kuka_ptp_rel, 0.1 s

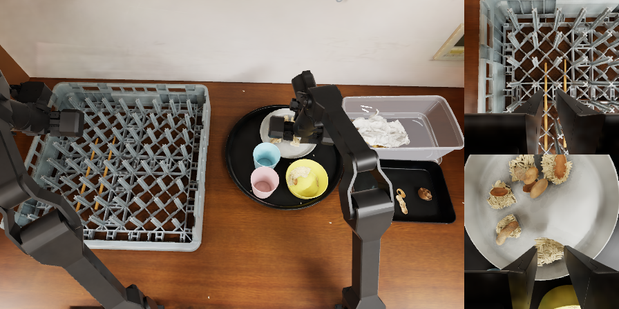R joints 11 134 119 -68 -1 18, 476 -150 53, 12 4 -99, -12 -99 -5, 26. L joints 32 127 132 -76 12 33, 434 477 200, 38 0 -92, -3 -100 -1, 13. Camera 56 40 805, 44 0 -90, 0 -100 -1

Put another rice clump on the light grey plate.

R: PTP_REL {A1 0.20, A2 2.66, A3 2.77, A4 0.96, A5 0.01, A6 -2.37}
R: GRIP(22.0)
L: GRIP(13.5)
